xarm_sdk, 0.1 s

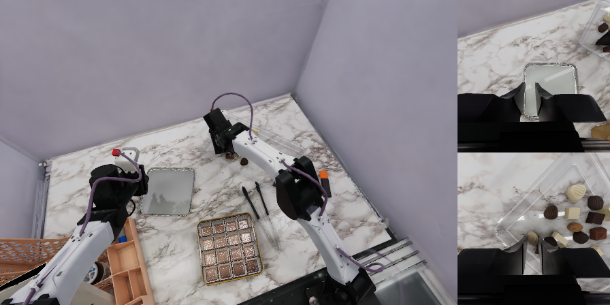R 581 -139 28, 59 -3 -81, -6 -100 -1, 23. L 516 169 97, 80 -29 -53, -35 -94 0, 26. Camera 125 -10 756, 50 -17 -85, -34 -94 -1
right.set_servo_cartesian([581.4, -139.4, 27.5, -179.6, -36.1, -4.0])
right.set_gripper_position(230)
left.set_servo_cartesian([516.2, 169.0, 96.7, -179.6, -58.1, -20.7])
left.set_gripper_position(257)

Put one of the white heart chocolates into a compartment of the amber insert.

right.set_servo_cartesian([582.5, -137.9, 52.4, -179.5, -36.1, -4.0])
right.set_gripper_position(0)
left.set_servo_cartesian([516.2, 169.0, 96.8, -179.5, -58.1, -20.7])
left.set_gripper_position(259)
